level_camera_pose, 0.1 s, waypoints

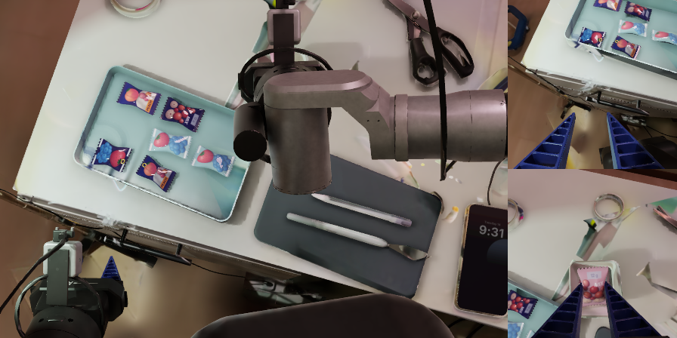R 43 899 323, -3 80 60, 100 0 5, 30. L -231 935 41, 1 77 64, 100 0 -1, 43. Camera 1009, 0 98 19, 100 0 0
R511725331497580560600500505030 L442734260501577564600500499043

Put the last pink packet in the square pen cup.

R511734331495580560600501507027 L442734260501577564600500499042
